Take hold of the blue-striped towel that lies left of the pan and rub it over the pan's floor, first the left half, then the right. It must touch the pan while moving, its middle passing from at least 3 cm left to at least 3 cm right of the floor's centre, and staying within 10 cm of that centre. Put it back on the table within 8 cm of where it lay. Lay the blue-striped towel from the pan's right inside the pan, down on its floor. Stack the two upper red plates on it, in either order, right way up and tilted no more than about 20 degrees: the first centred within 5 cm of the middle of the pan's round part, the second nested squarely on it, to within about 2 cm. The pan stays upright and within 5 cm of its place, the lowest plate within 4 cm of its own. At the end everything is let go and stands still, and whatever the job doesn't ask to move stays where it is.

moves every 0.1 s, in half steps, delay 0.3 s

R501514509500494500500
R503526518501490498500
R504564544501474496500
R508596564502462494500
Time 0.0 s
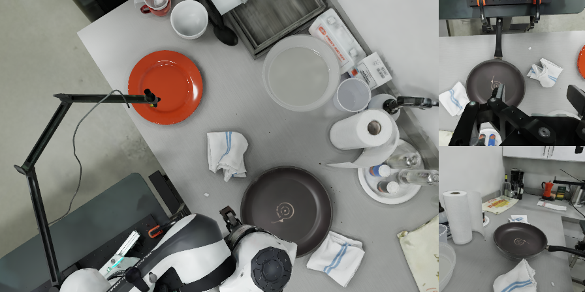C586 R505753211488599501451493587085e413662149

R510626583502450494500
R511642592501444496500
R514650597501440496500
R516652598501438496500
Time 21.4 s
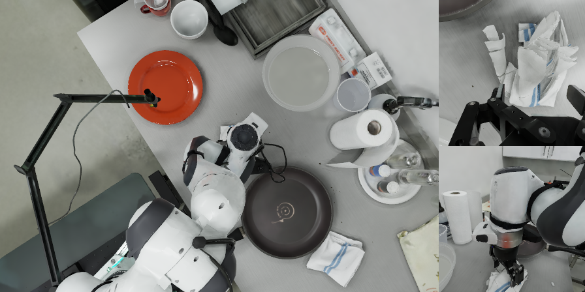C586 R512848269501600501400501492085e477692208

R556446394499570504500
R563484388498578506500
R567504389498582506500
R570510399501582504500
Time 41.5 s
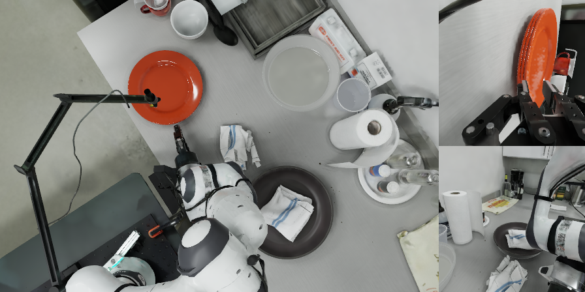C586 R460855284473551582484414548024e498714199

R501496498
R501496498
R501496498
R501496498
R501496498
R501496498
R501496498
R501496498
R501496498
R501496498
R501496498
R497496514498500499500
R492498529496500499500
R483502556488500498500
R474506578480500496500
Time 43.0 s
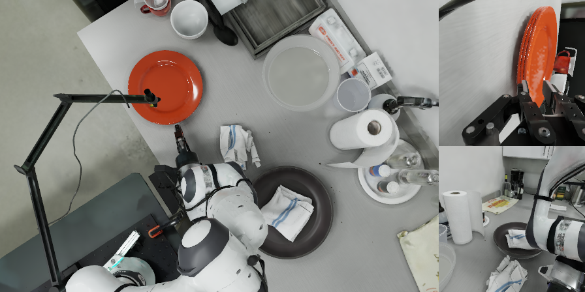C586 R461855284473550582484414548024e498714199

R468518584475496494500
R466526583473496491500
R474536559479496493500
R486548535485498495500
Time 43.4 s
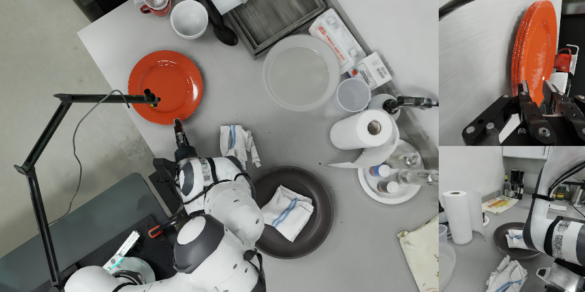C586 R459854292475554580484416552024e494713204

R502546501488500498500
R515546475490502499500
R516540459492502499500
R513534454494500500500
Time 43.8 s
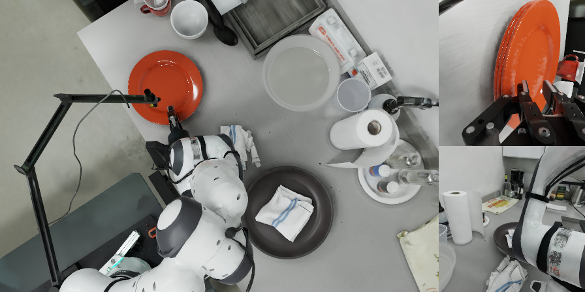C586 R455855300475559577481419556024e489713212

R508524450
R507516448
R505504447
R505490449500496500500
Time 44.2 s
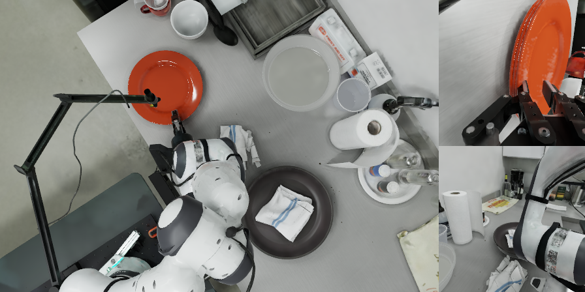C586 R459858295477561576482421558024e489713211

R504482451506496502500
R503478453511496504500
R505490449515496505500
R507504448517498506500
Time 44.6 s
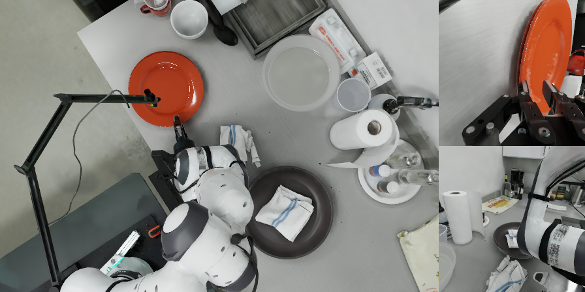C586 R460857290476560576482420557024e492712208

R503522459515498505500
R496538475511498506500
R489536490507496504500
R483530501505496504500
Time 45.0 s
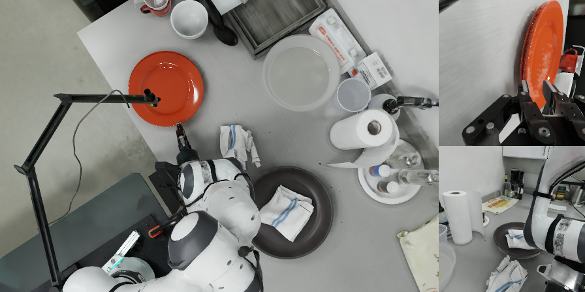C586 R463856283475554581484416551024e495712203

R487522506
R491518508
R494518506
R494518504
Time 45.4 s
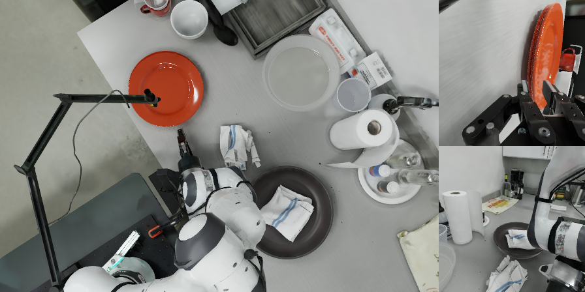C586 R462858281474551582486414549024e497714202

R494516504
R497514503
R497510501
R500504500
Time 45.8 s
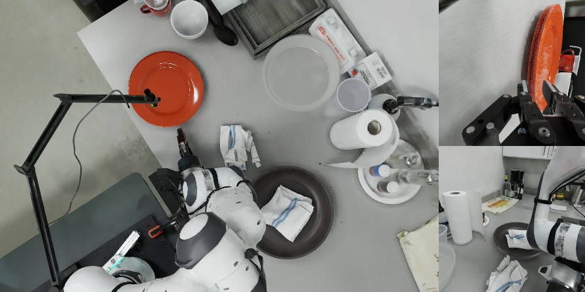C586 R462859281474550582485414548024e497715202

hold
hold
hold
hold
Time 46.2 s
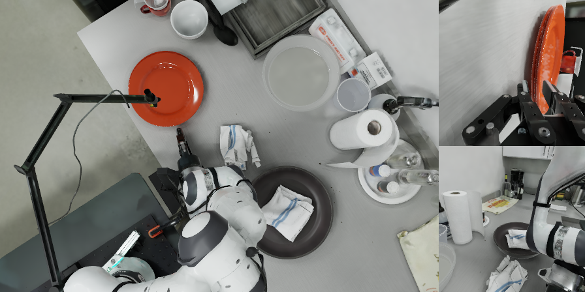C586 R461861282473550582486413548024e498718202

hold
hold
hold
hold
hold
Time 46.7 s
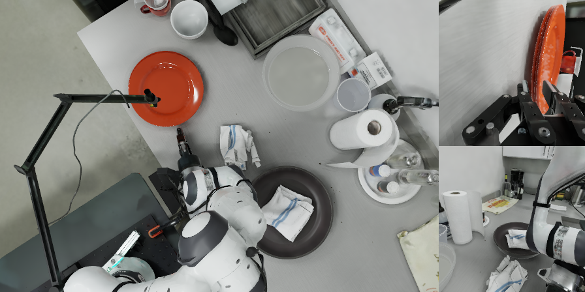C586 R462860282473550582485413548024e498717202

hold
hold
hold
hold
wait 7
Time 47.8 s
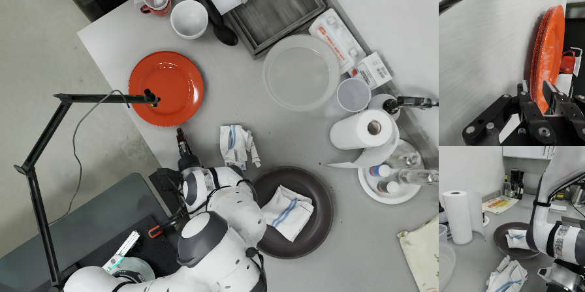C586 R461860282473550582485413548024e497717202

R498506512
R494508525
R490510535
R487510544
R484512547
R483514549
R487516538
R490516528
R493518521
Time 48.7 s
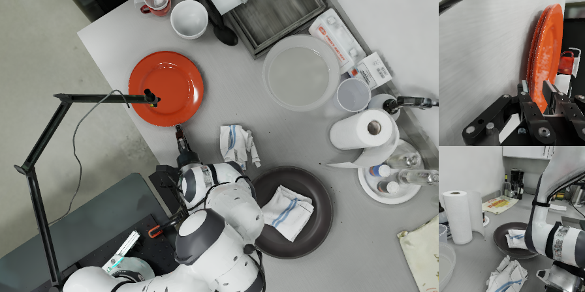C586 R460859286473550582484413547024e496717204

R496518518
R497518516
R497518516
R495516515
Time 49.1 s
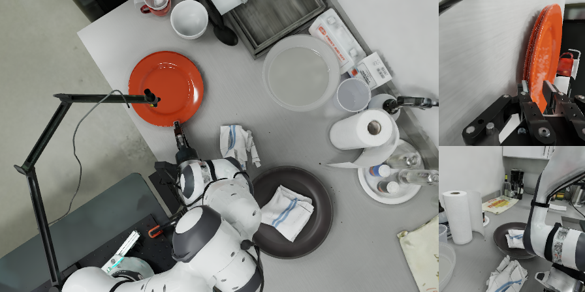C586 R460859287473550582483413547024e495717206

R494512511
R496508507
hold
hold
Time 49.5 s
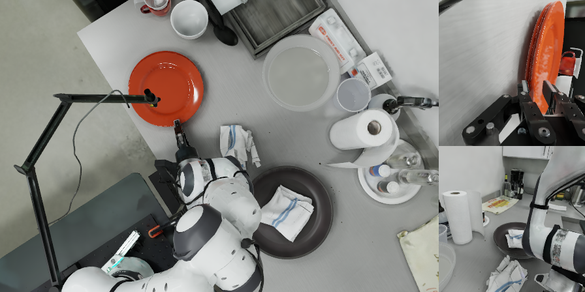C586 R459861289473550582484414548024e495718206

R503496499
R503496499
R501496496
R501496496
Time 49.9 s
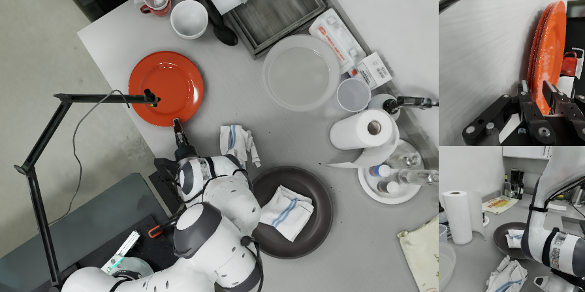C586 R459862290473550582485414548024e495720207

R501496496
R501496496
R501496496
R501496496
R501496496
R501496498
R501496498
R501496496
R501496496
R499496497
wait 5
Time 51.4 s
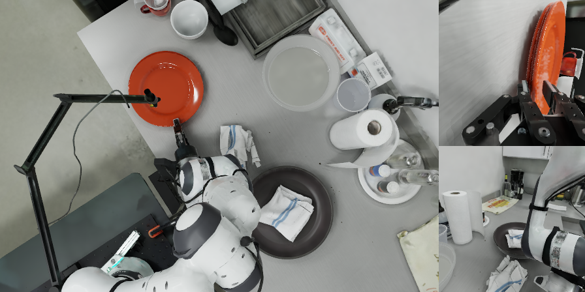C586 R459861289473550582485414548024e495719207

R502502501500500500476
R502502501500500500476
R502502501500500500479
R502500501500500500488
hold
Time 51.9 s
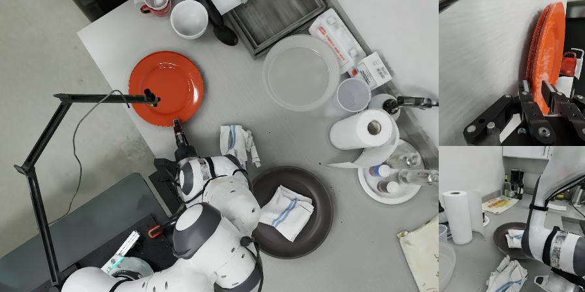C586 R459861289473550582485414548012e495719207

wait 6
R499488502510500501498
R499474502518500504497
R499454502529500508498
R499440497538500513498
R498426493538500513498
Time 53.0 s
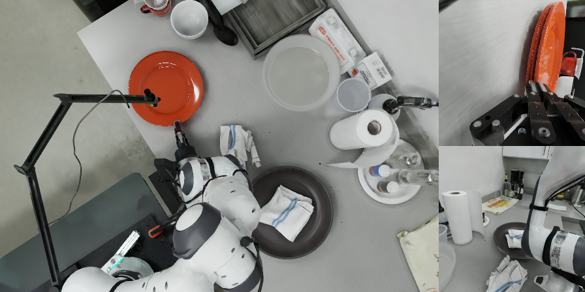C586 R459861289473550582485413548002e495719206

R497416489534500513499
R493420489526500511499
R490420492521498507499
R488434498515496505499
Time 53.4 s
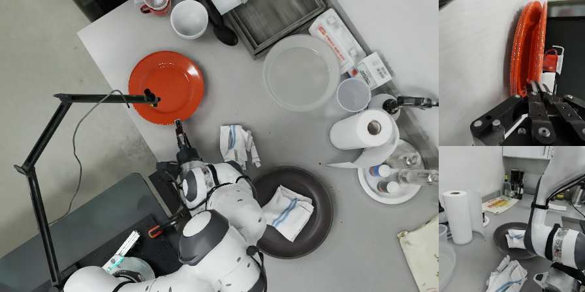C586 R460854289472537588488407535001e498719202

R486446504513496504499
R485456506511496504499
R485464506511496504499
R485468506511498506499
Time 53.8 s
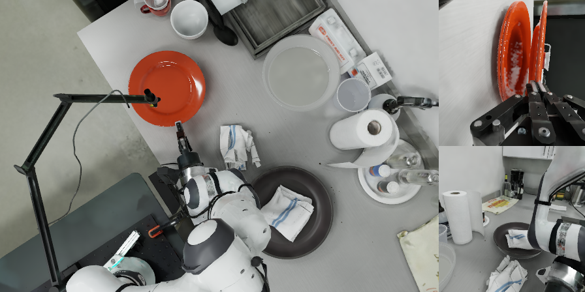C586 R461848287472531591490405530001e499716198

R487470506511498506499
R491476503508498503499
R495484503
R500490500
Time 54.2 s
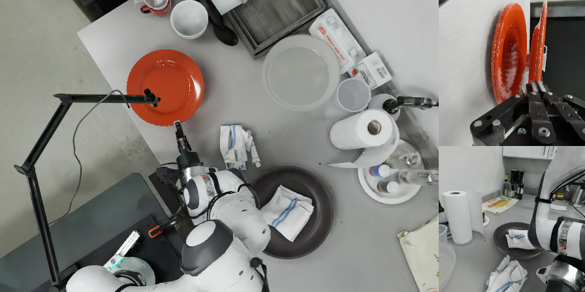C586 R460845288471529591491404527001e499715198

R502494501
hold
hold
hold
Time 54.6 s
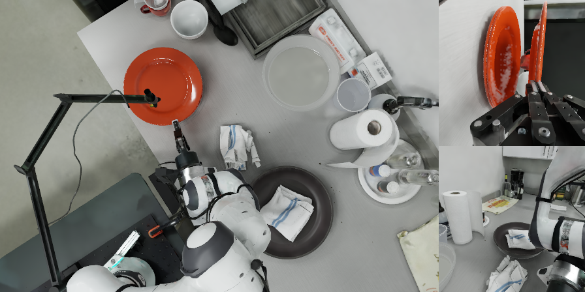C586 R459843288470527592492404525001e499714197

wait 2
R507490492
R516476484
R542446455
R566420429
R596418397500504500499
R616426374500506500499
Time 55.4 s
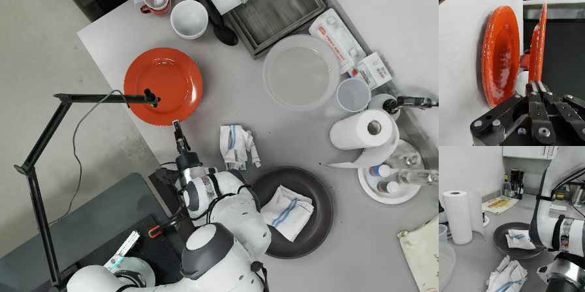C586 R461841287470526592492404525001e499711194

R625450360498508499499
R625470359498508499499
R622484362500508500499
R620490367502508501499
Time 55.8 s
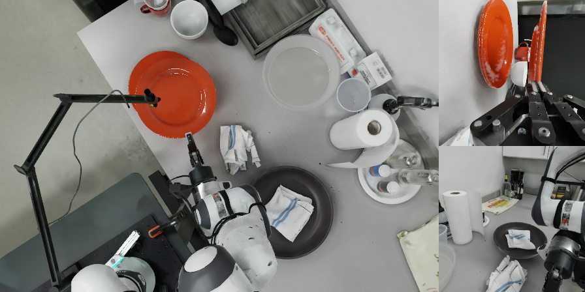C586 R476831271471526592492403525001e498701183

R622494370502508501499
R627498372502508501499
R633498374502508501499
R637500375502508501499
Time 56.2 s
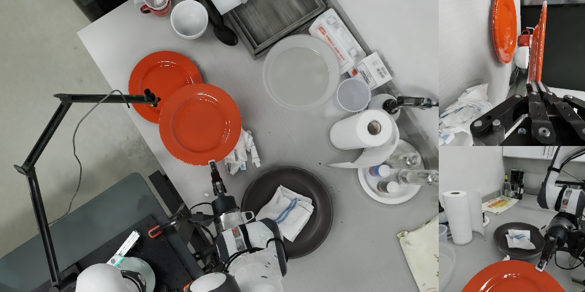C586 R493829249474527593493404526001e497695172

R637500375502508501499
R639504374503508499499
R637508373503506499499
R638512371503506499499
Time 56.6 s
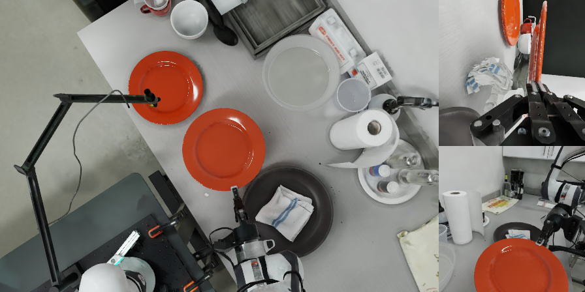C586 R509828232477527594494404526001e498695163

R638518371502506501499
R639522369504506501499
R639524369504506501499
R639526369504504499499
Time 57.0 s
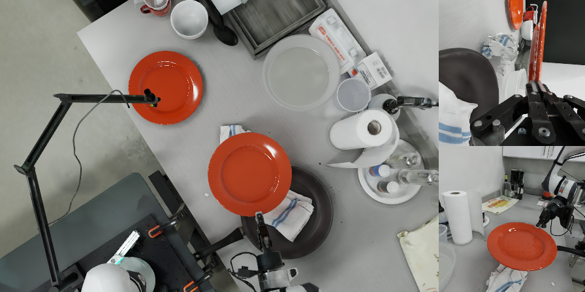C586 R530826210482528594495404528001e498697154

R627538380504504499499
R616548393
R589572422503500499499
R570590443
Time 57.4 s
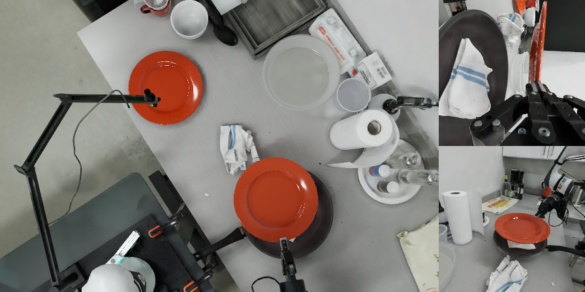C586 R549826190486528595496404528001e501705146

R549608468500498500499
R534614482
R524604491501496498499
R521592494
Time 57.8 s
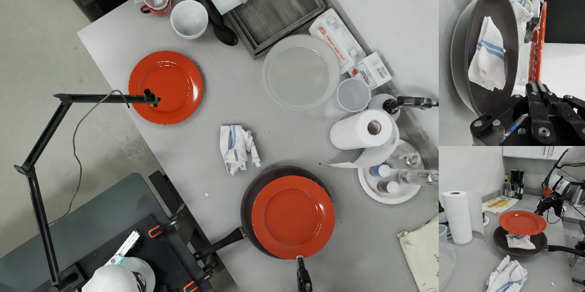C586 R559834179488529595497404529001e504716141

R521576494
R521564494
R518546496
R516534497
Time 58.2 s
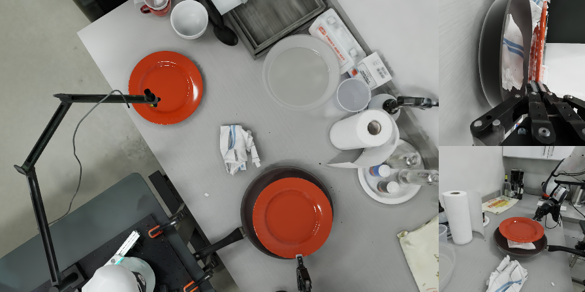C586 R560845178486530595498404530001e507726140

R514524496
R514520496
R511518497
R509518499
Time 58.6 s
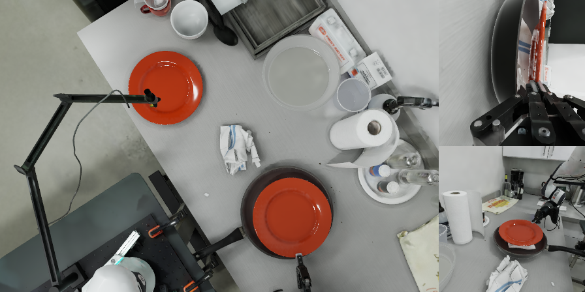C586 R560849178486530594497405530001e507731139

R506512500
R504508499
R504506499
R504504501
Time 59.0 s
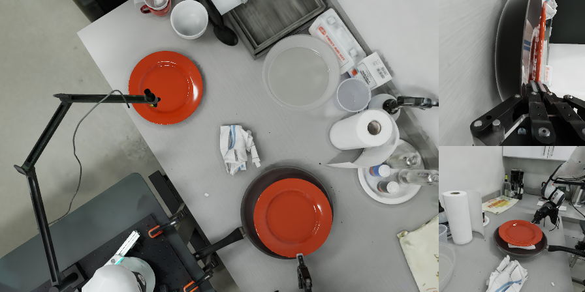C586 R561851178486529595497404529001e508733139

hold
hold
hold
hold
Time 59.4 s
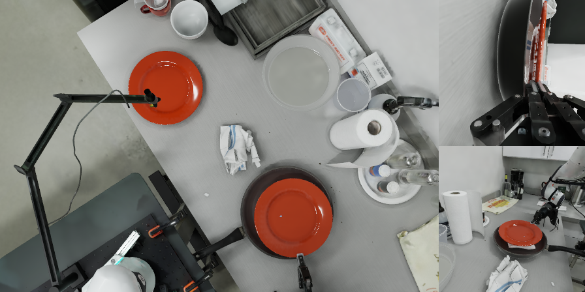C586 R562851178486528595496404528001e508734139

hold
R500502500498500499514
R500502500498500499511
R498502499498500499509
R498506499
R496506499
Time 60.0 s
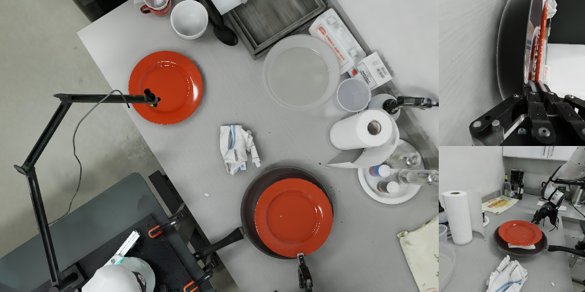C586 R562850178486528595496404528012e508734139

R496506499
R496506499
R496506499
R496506499
R496506499
R498502487
R499498472
R501490458
R504480444
R503440454497500501500
R503398473
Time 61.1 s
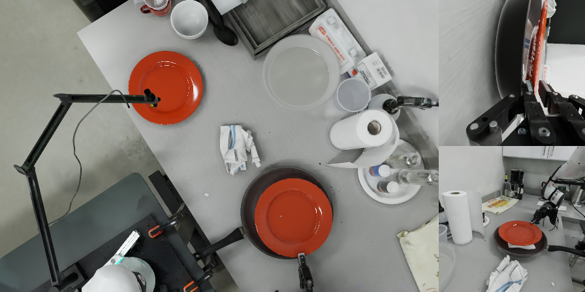C586 R562851177486529595495404528012e507734138

R494364530497498501512
R482346578497498503512
R470368633494498504509
R461400673490500505500
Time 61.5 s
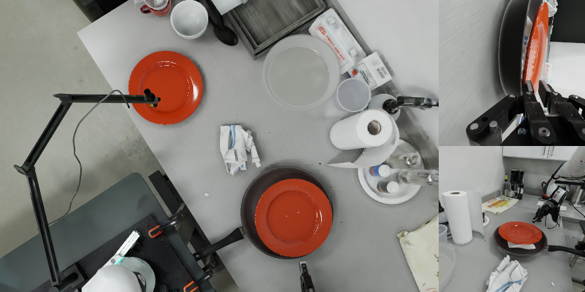C586 R564845171488531594494405531015e506727138

R447430691490502505500
R432448690492504506500
R407456671492504506500
R392458652492504504500
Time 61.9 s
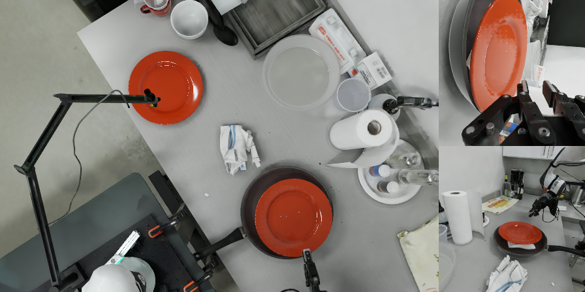C586 R562831192485536592491407535024e504711147

R373460628495502503500
R359460613496502499500
R351462604496500499500
R348464601494500498500
